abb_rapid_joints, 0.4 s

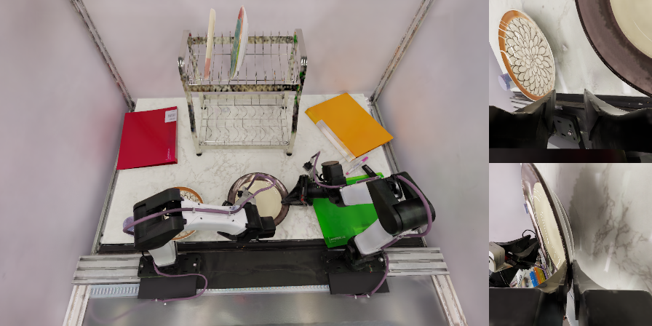R joints 14 90 22 19 -50 43, 211 -97 53, 22 86 -47, -2 -48 -88, 6. L joints -78 96 55 -69 -39 -58, 120 146 76, 56 39 -73, -26 -76 -60, 39. Camera -185 47 970, 52 0 -85, -2 -100 -1
T_ROB_R: MoveAbsJ [13.7,90.3,22.1,19.3,-49.8,42.9], vmax, fine, tool0;
T_ROB_R: g_MoveTo 5.6;
T_ROB_L: MoveAbsJ [-78.2,95.7,55.2,-68.8,-39.5,-58.2], vmax, fine, tool0;
T_ROB_L: g_MoveTo 38.6;

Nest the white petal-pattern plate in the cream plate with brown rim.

T_ROB_R: MoveAbsJ [13.9,90.5,22.2,19.1,-49.3,42.7], vmax, fine, tool0;
T_ROB_R: g_MoveTo 0.0;
T_ROB_L: MoveAbsJ [-78.5,99.3,53.2,-75.8,-39.0,-59.6], vmax, fine, tool0;
T_ROB_L: g_MoveTo 38.7;
